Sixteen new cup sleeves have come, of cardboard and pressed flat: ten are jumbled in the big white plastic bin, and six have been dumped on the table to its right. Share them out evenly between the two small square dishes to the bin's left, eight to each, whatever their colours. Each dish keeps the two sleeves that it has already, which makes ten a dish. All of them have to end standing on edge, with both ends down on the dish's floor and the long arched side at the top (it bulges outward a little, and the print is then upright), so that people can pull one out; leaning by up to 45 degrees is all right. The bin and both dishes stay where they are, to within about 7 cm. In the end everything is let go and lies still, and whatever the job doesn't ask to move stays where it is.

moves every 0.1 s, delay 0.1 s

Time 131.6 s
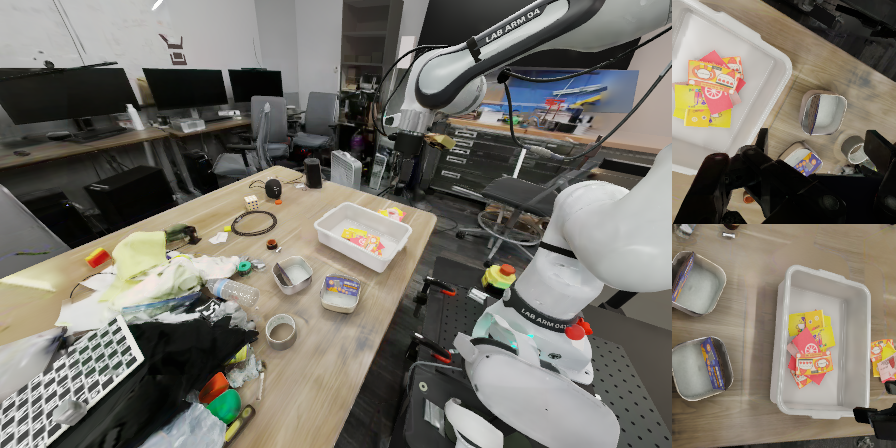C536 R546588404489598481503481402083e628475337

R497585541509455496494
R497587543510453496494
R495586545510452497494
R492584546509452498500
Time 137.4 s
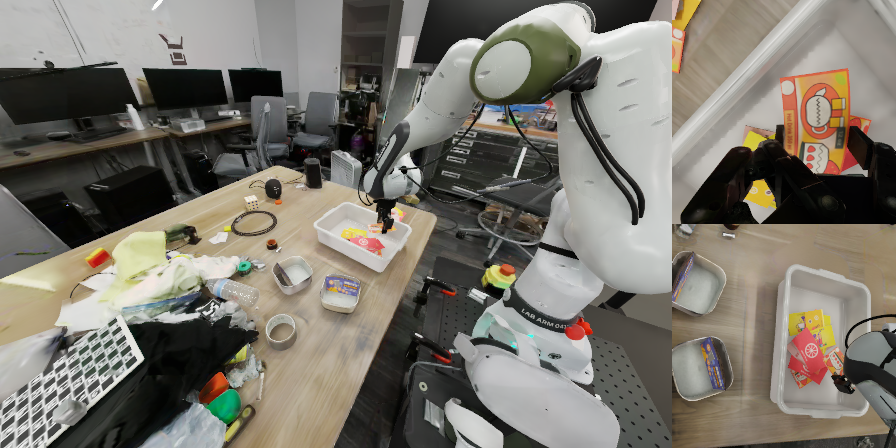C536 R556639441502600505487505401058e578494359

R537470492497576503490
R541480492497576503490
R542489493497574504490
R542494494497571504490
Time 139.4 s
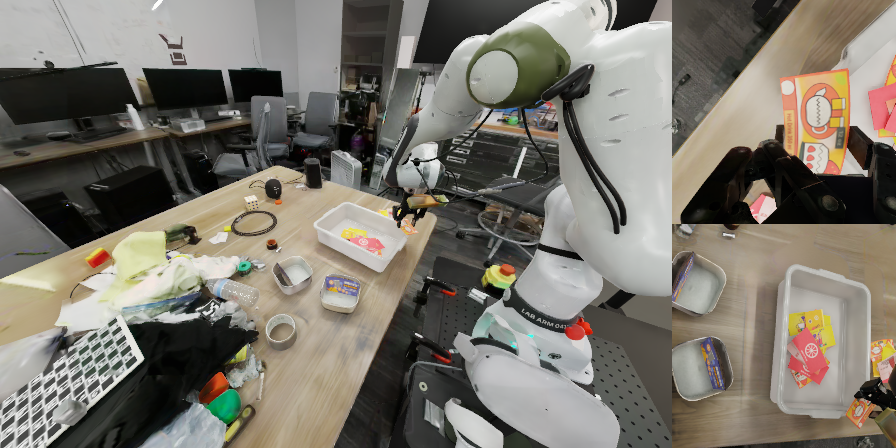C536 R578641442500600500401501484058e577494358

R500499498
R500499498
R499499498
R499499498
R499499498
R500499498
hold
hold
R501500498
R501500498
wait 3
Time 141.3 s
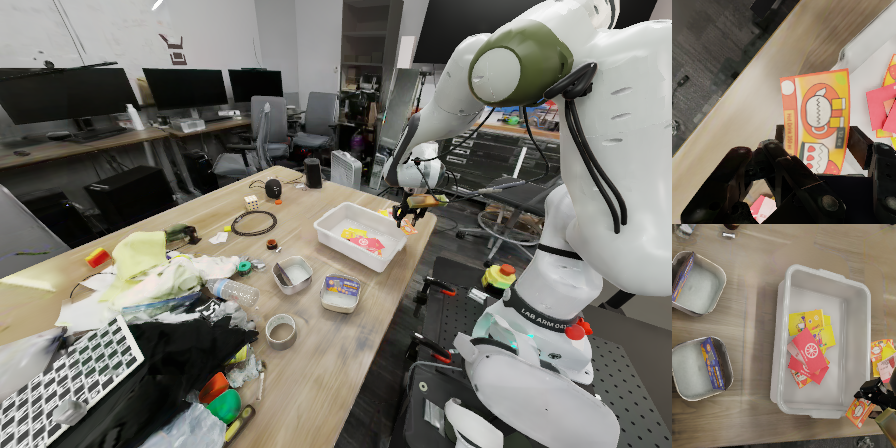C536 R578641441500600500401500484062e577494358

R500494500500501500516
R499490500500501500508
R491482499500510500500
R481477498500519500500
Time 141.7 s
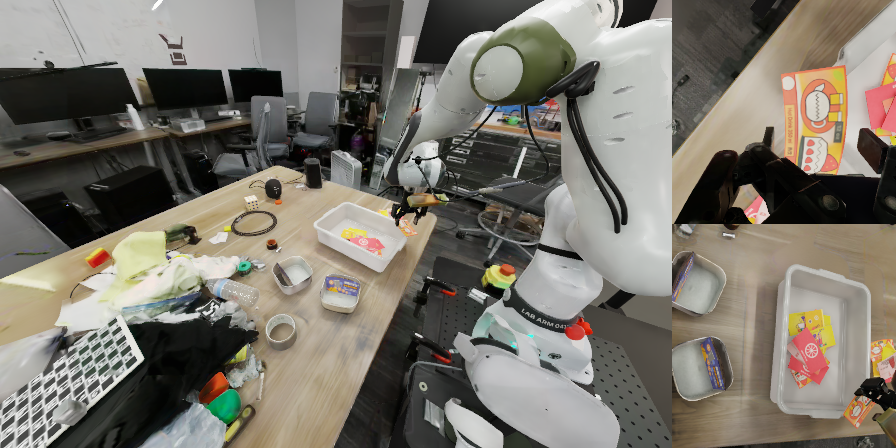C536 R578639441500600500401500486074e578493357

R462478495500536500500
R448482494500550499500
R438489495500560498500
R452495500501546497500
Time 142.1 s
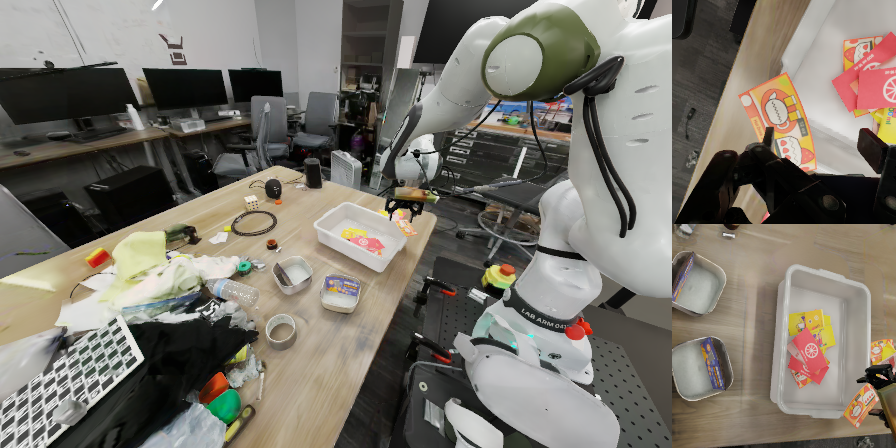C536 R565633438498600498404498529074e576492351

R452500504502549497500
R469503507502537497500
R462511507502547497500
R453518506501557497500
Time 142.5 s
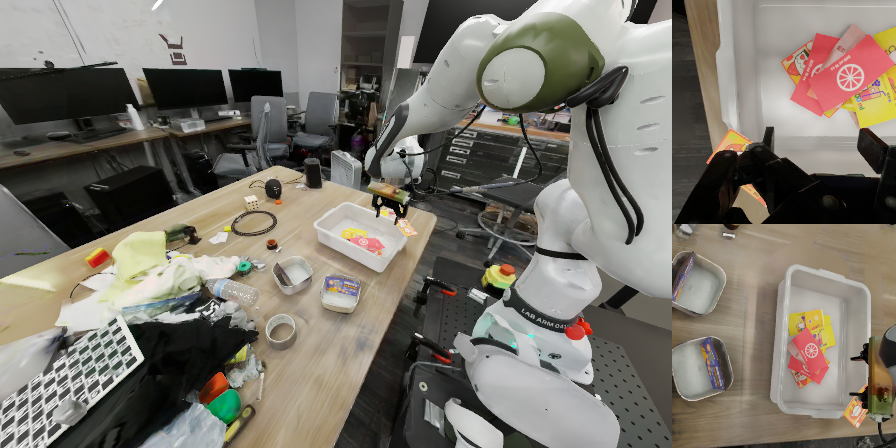C536 R553632436498600498426500568074e570495346

R450527506501562497500
R450536506501561496500
R461536507502548496500
R472533508502536496500
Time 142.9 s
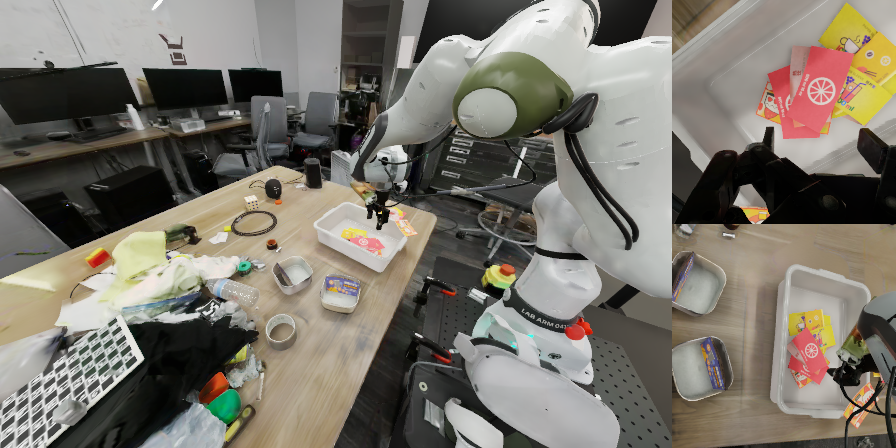C536 R540638435498600498478502598074e562502344

R482523509502522497500
R488514508502512498500
R490508507501506499500
R491505506501503500500
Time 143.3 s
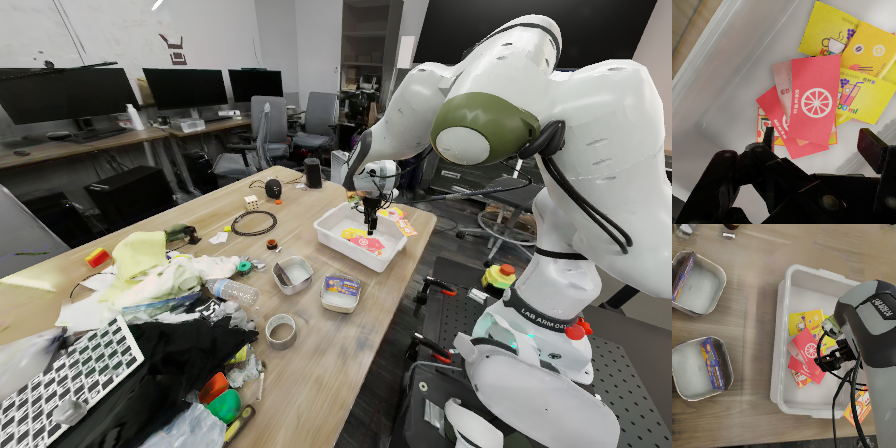C536 R538643436501600499495501600074e557508343

R491504505
R492504505
R494504505
R497503504
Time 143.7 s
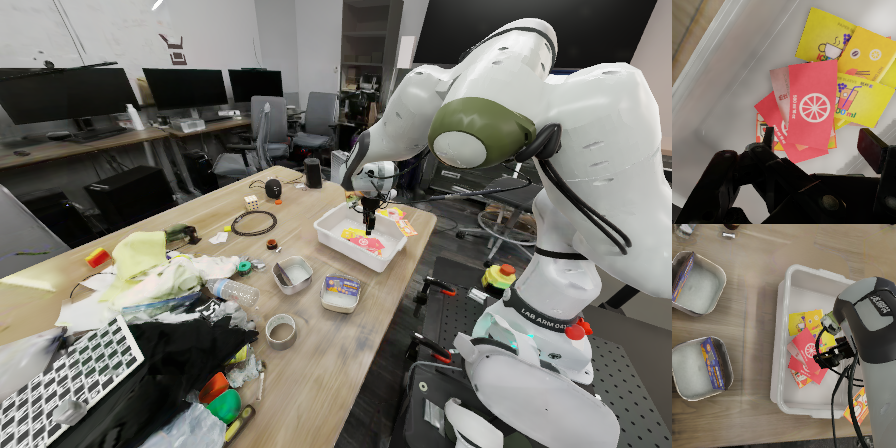C536 R536643436500600499496501600074e556510342

R499502503
hold
hold
R500498498
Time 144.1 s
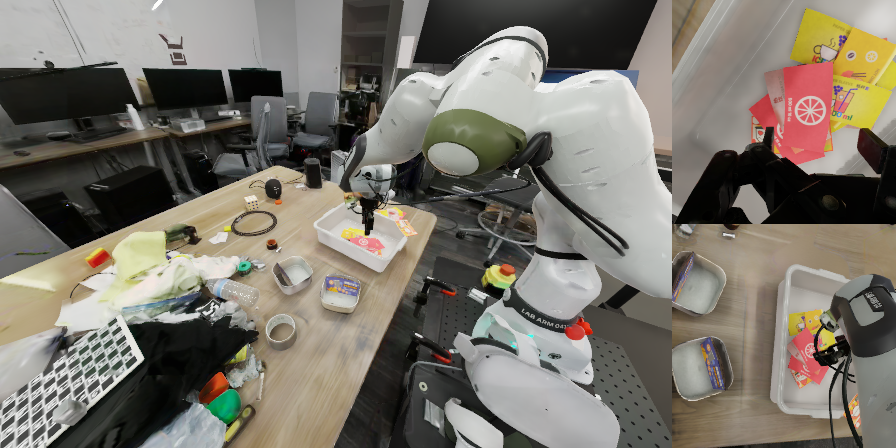C536 R535644437501600500496500600074e554512342

R500498498
R501499498
R501499498
R501500498
R501500498
R501500498
R501504498
R501508498501500501500
R500520499502500501500
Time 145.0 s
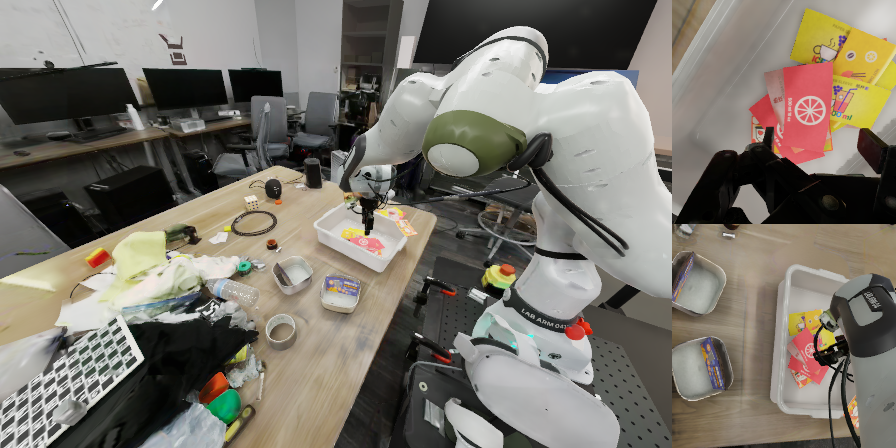C536 R535645437500600500497500600074e554513342

R499531500504500501500
R500541503506499500500
R502547505506498499500
R503542507506498499500
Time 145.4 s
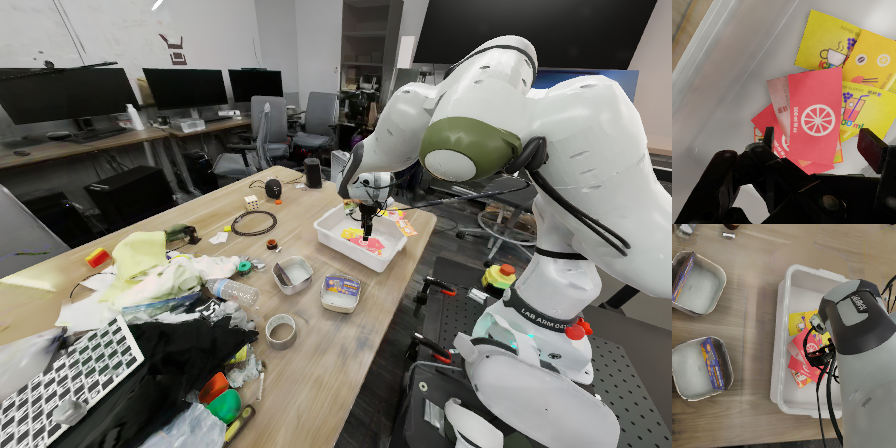C536 R535655435500600502499498600074e552516343

R501535509505497499500
R498523511504497500500
R496515512503497501500
R496508511502497501500
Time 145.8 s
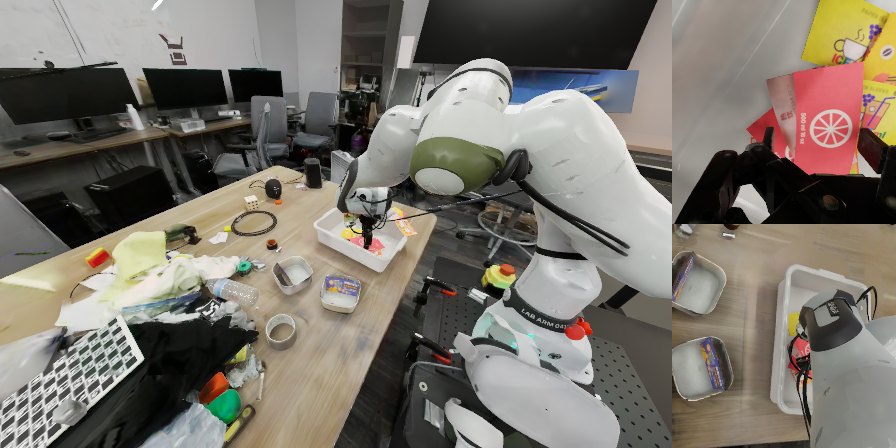C536 R536661435501600504499496600074e550521344

R496505510502497501500
R496504509502497501500
R497505508502497501500
R497505507502497501500
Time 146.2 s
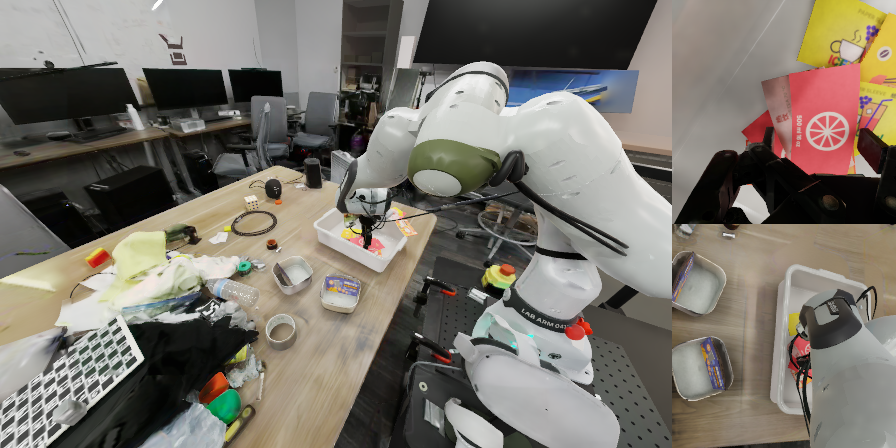C536 R535661436500600505498495600074e549521345

R498504506
R499503504
R499502503
hold
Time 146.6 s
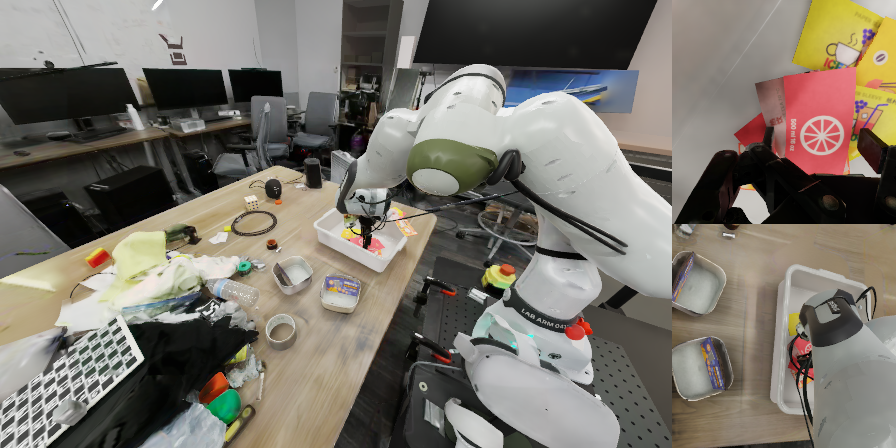C536 R535663437499600506497494600074e549522346

hold
hold
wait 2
R501499499500501500492
R501499499500501500492
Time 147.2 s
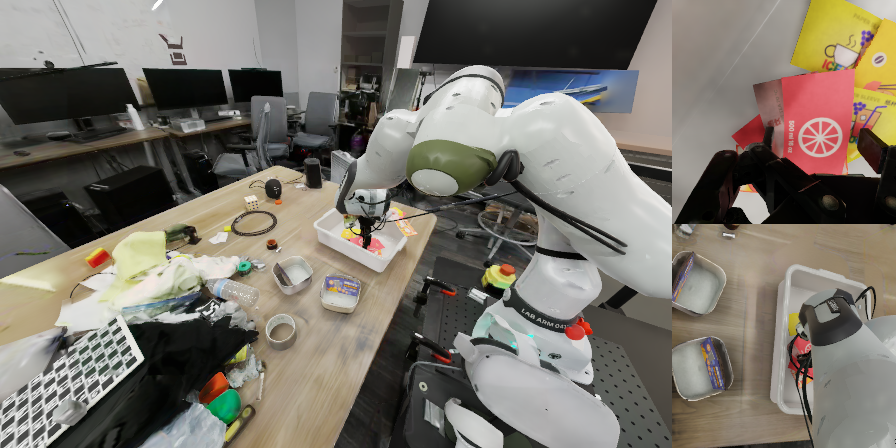C536 R535663437499600506496494600072e549522346

R501499499500501500485
R501499498500500499490
R501499498500500499482
R501499498500500499488
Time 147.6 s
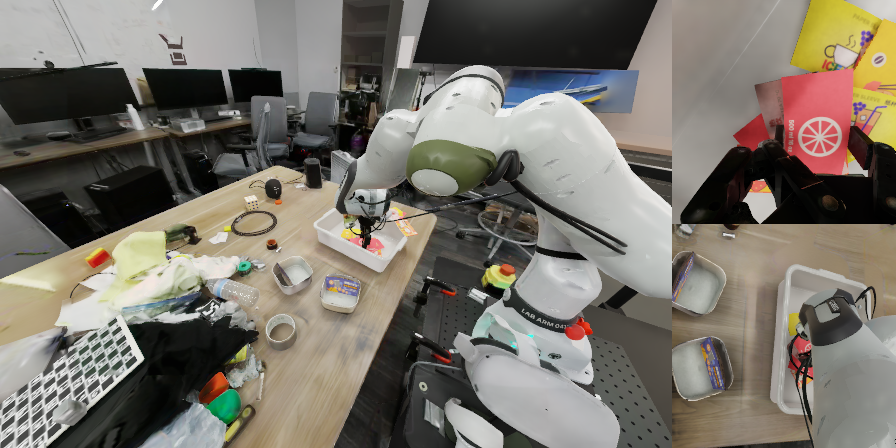C536 R535663437499600506497494600058e549522346

R501496498500500499488
R501492499500500499488
R503477499499492499490
R505463499499484499490
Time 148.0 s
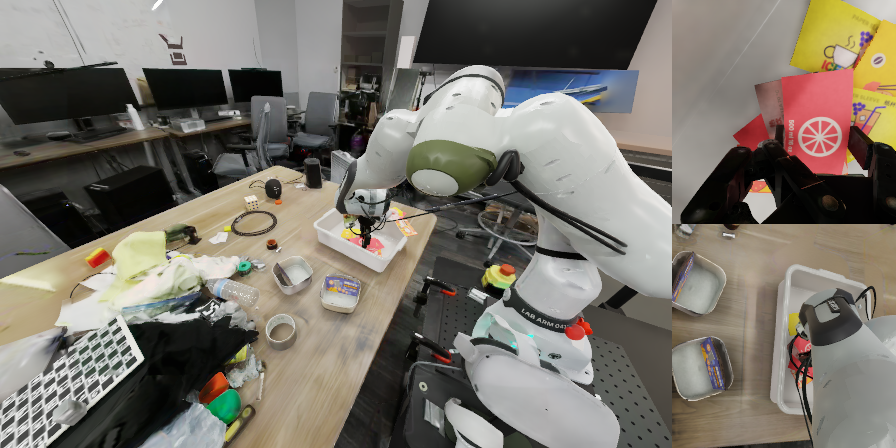C536 R535662438500600507495493600058e550521345

R511442497498468500490
R516426493496455500490
R530424489493443500490
R541429486492435500490
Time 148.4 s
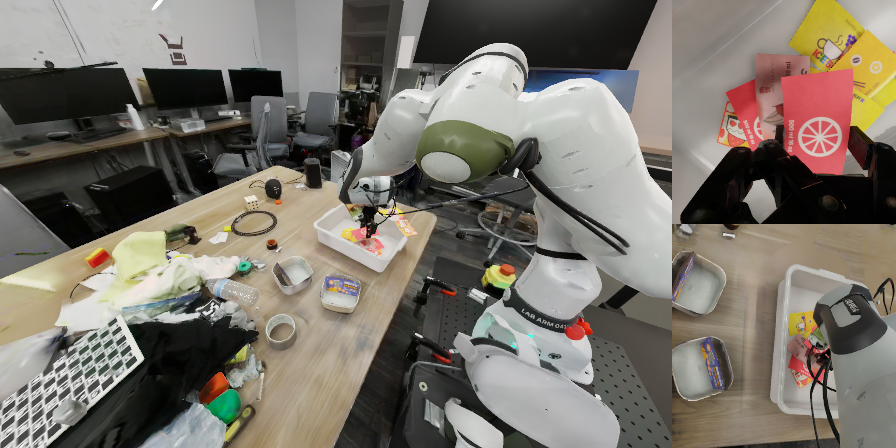C536 R539643443501600509449493586058e557509345

R560449485491431500490
R572467485491431500490
R557483485492449500490
R559492489494451500490
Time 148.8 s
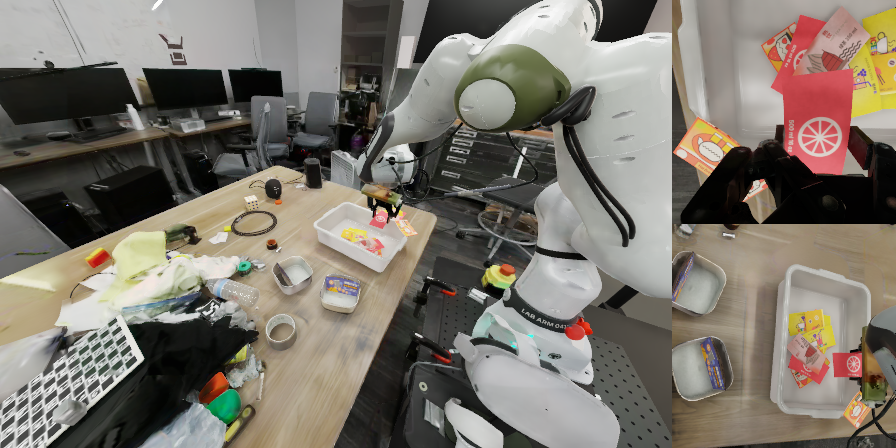C536 R557634443500600503411499545058e569497349

R561497493497447500490
R557506494498451500490
R550511494498458500490
R530514494498472501490
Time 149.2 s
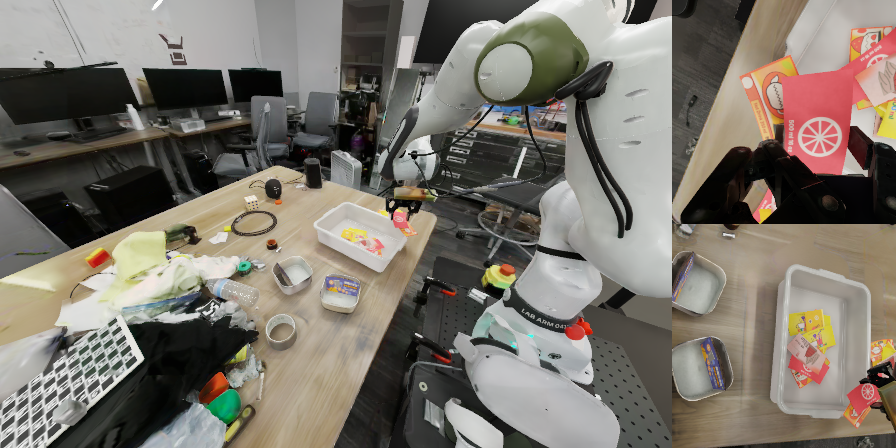C536 R575635443501600501400501500058e577492355

R514516494499482501490
R502513495499490501490
R498510496500495501490
R499506498
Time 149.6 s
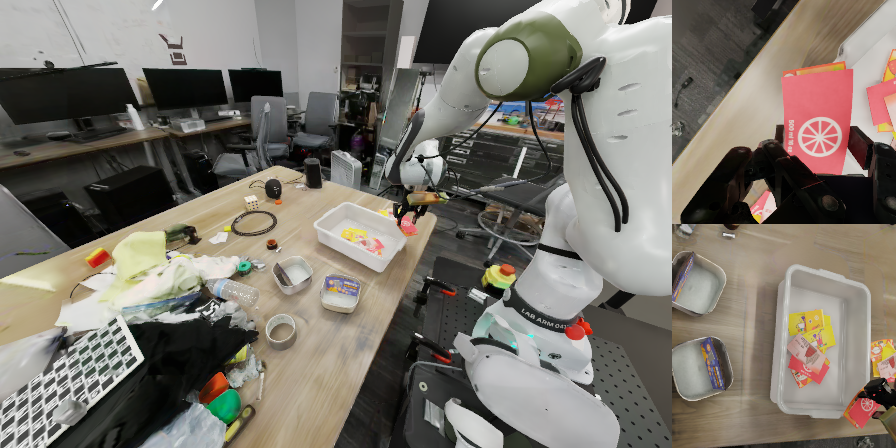C536 R578639442501600500401500486058e579492359

R501503499
R502502499
R503502499
R503502499
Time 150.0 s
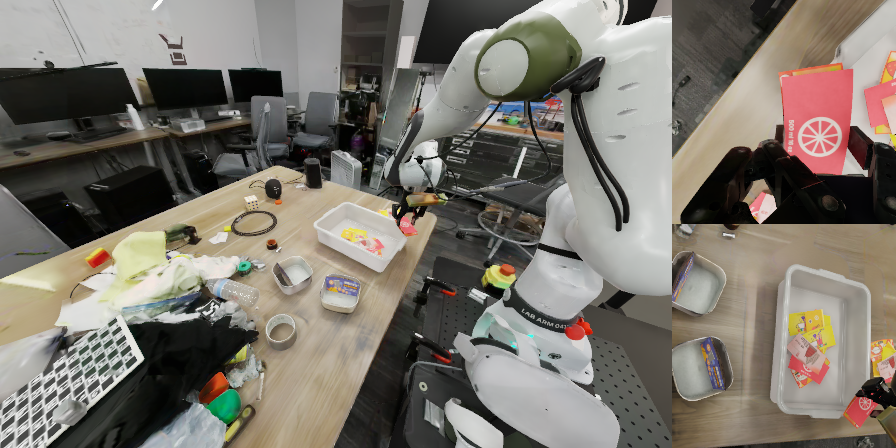C536 R578640442500600500401500485058e579493359

R502502499
hold
hold
hold
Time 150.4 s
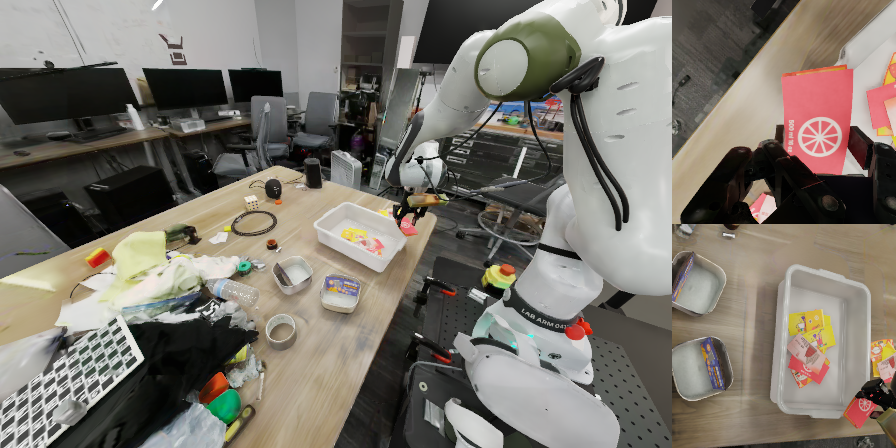C536 R578640441500600500401500485058e580493359

hold
R500499500500500500516
R500499500500500500516
R500495500500499500516
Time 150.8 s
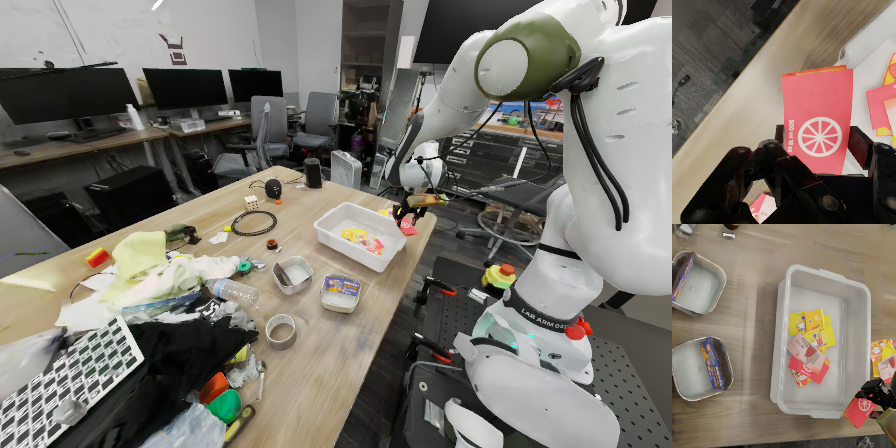C536 R578640441500600500401500485066e580493359

R499491500500499500508
R492485499500491500500
R485478497500484500500
R471476494499470500500
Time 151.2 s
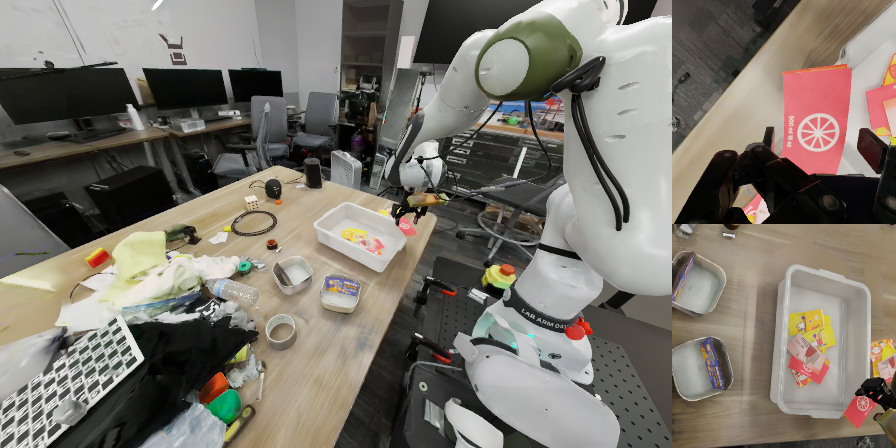C536 R577639442501600501402501478074e580492358

R459476491499459500500
R449481488498447500500
R442486487498440500500
R441493488498435500500
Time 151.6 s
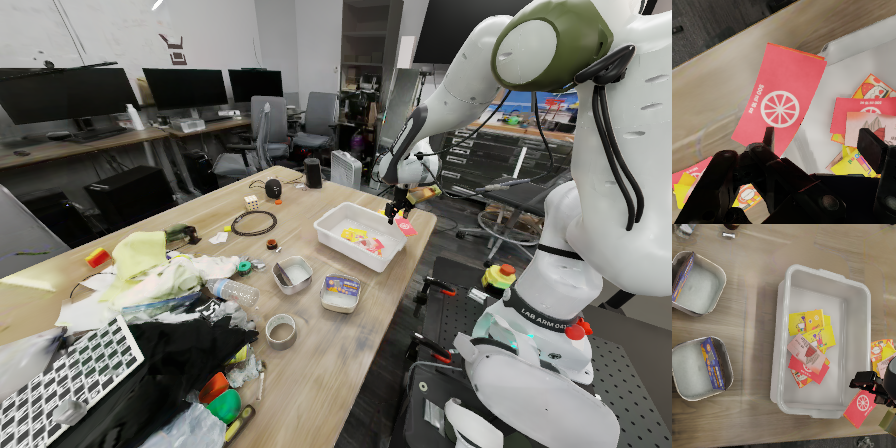C536 R563634439500600501424501435074e582489356

R443498490498434500500
R449508493499433499500
R454517497500433499500
R462525501500439498500
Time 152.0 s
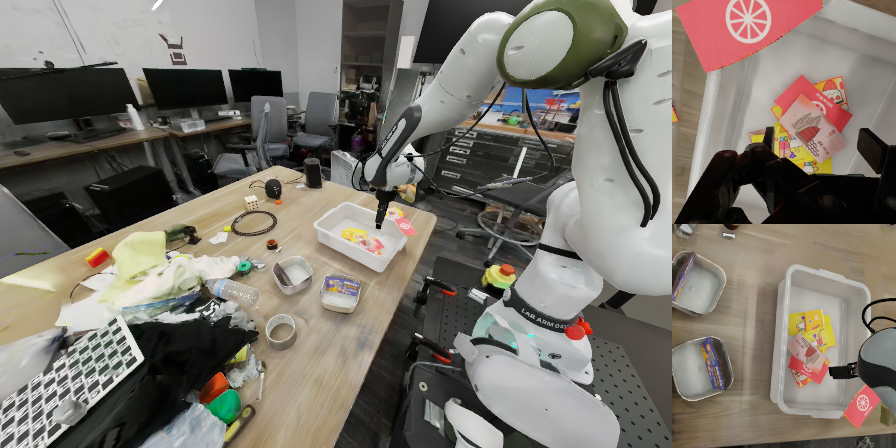C536 R543636433498600499491499400074e580491357

R469532503501445498500
R478529506501459497500
R485523507501470498500
R491513508501482498500
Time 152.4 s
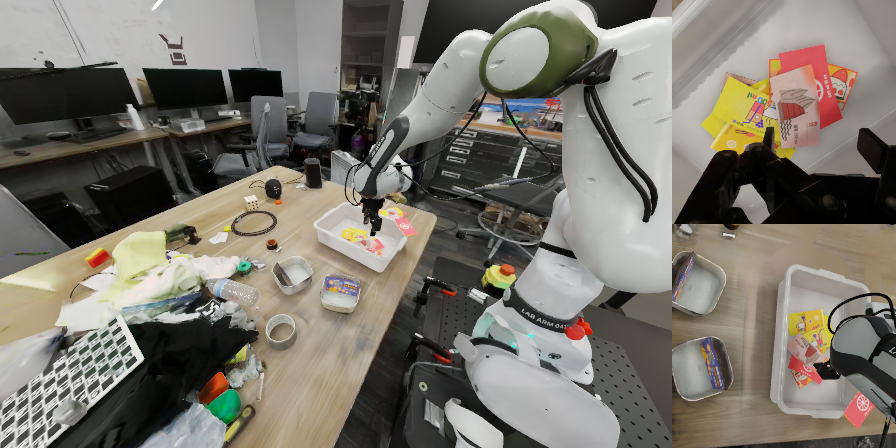C536 R537643432498600499530500405074e578495361

R495506509501490498500
R497501508501495498500
R498499507501497499500
R499499506
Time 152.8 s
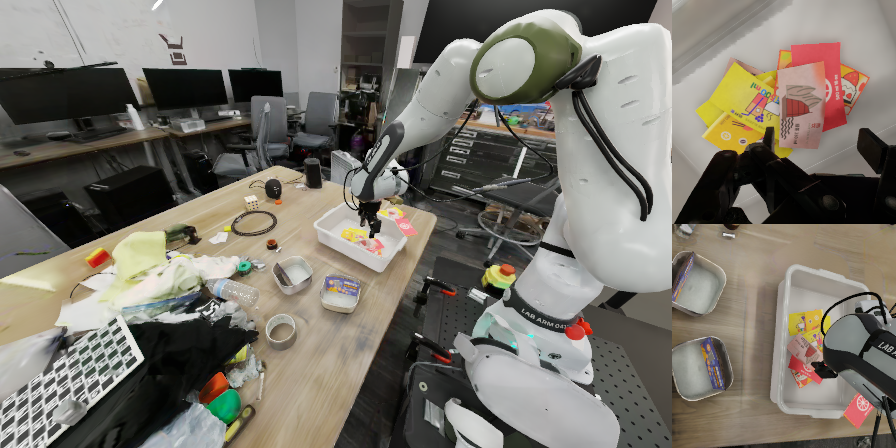C536 R536645433499600499537500407074e576497363

R499500506
R499500505
R499501503
hold
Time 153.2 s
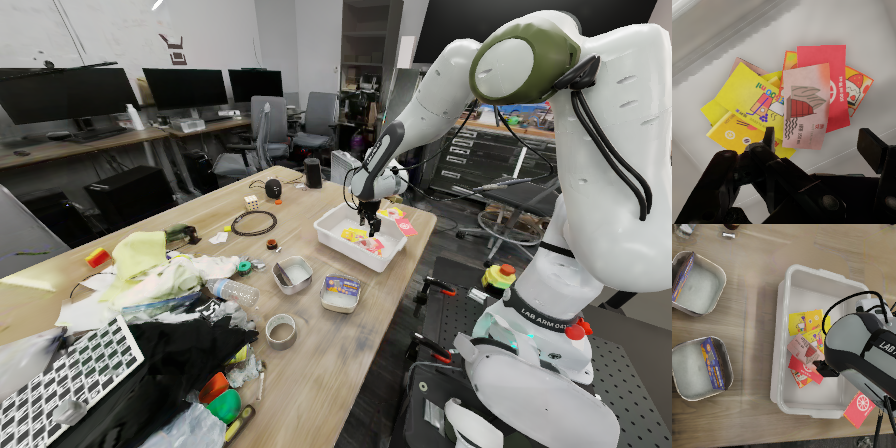C536 R536645435499600500539501408074e576497363

hold
hold
hold
hold
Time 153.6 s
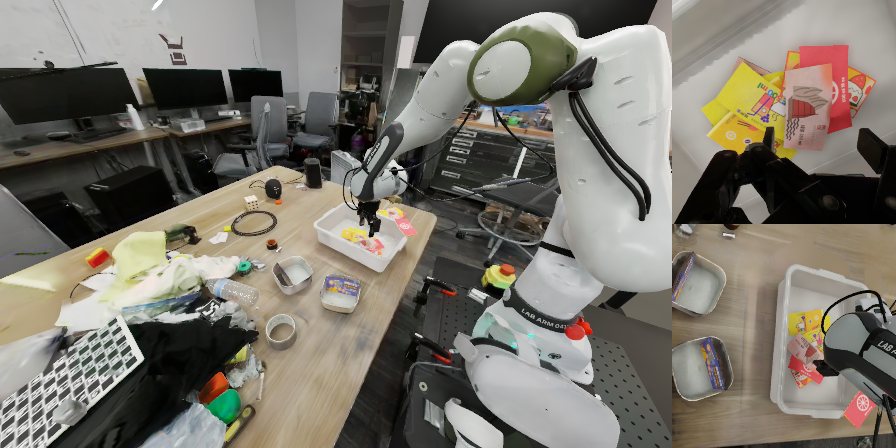C536 R536645435499600500539500408074e576497363

hold
R500503499
R500508499
R500520498502500500500
R500530499504500501500
R500539500505500502500
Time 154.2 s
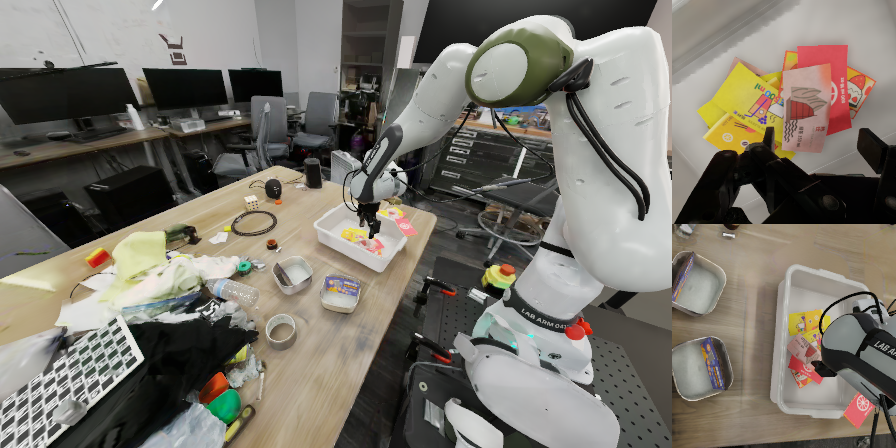C536 R535650434500600501539501408074e574500365

R500545499505501502500
R501540500504500502500
R501532502504500502500
R499520505503499502500
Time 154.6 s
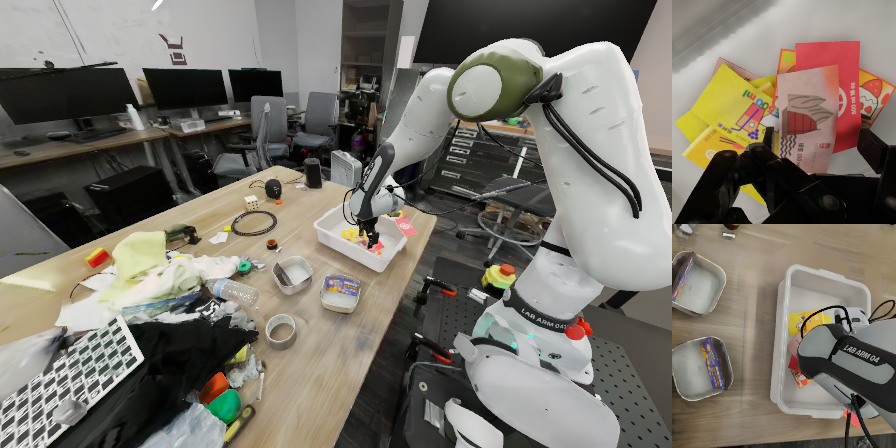C536 R536661433499600504538504408074e571505369

R498511506502499502500
R498504505
R498500505
R499499504
